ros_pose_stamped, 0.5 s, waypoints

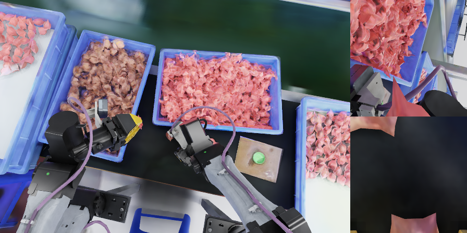R 242 -24 13, 17 25 -95, 81 -58 -1, 47. L 253 131 195, 63 -67 -40, 34 -22 91, 24. Camera 150 1 772, 24 5 -97, 21 -98 0
right_pose: {position: {x: 0.2416, y: -0.0235, z: 0.0132}, orientation: {x: -0.879, y: -0.451, z: -0.134, w: 0.075}}
right_gripper: {position: 0.0467}
left_pose: {position: {x: 0.2527, y: 0.1309, z: 0.1947}, orientation: {x: 0.760, y: 0.347, z: 0.177, w: 0.520}}
left_gripper: {position: 0.0241}

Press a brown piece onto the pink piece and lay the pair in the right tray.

right_pose: {position: {x: 0.2421, y: -0.0281, z: 0.0070}, orientation: {x: -0.887, y: -0.438, z: -0.127, w: 0.066}}
right_gripper: {position: 0.0343}
left_pose: {position: {x: 0.2527, y: 0.1308, z: 0.1947}, orientation: {x: 0.760, y: 0.347, z: 0.177, w: 0.520}}
left_gripper: {position: 0.0212}
